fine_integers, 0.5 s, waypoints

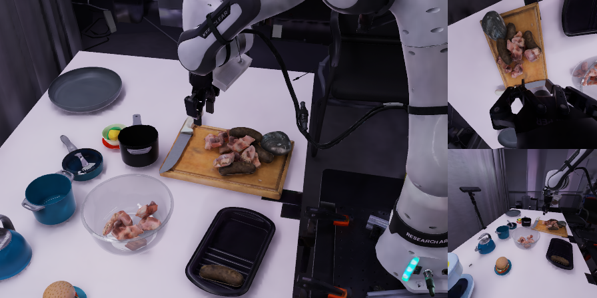R 519 -296 175, 1 0 -100, 31 95 0, 59. Camera 260 712 970, 15 -74 -66, -98 -20 0
51873,-29601,17477,4973,30955,25,5856

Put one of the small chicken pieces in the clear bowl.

49524,-33134,11477,7502,30519,-36,5817
